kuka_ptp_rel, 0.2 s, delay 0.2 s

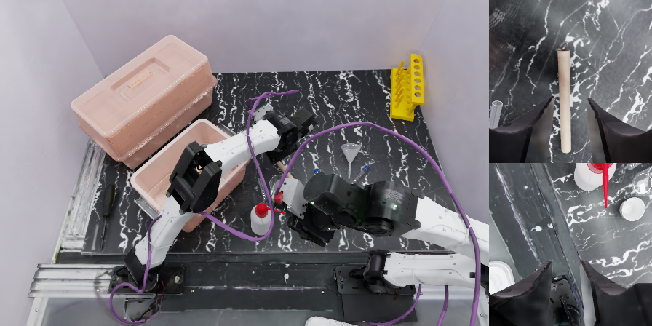R joints 69 56 63 -62 0 0, 76 -100 211, 20 53 -82, 94 -34 1, 29. L joints -50 136 121 -60 -29 -82, 370 -61 65, 51 14 -85, 53 -83 19, 36. Camera -176 11 941, 50 3 -86, 1 -100 -3

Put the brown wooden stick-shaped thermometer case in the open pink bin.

R: GRIP(29.9)
L: PTP_REL {A1 -0.06, A2 0.06, A3 0.13, A4 -0.19, A5 0.15, A6 0.02}
L: GRIP(35.9)
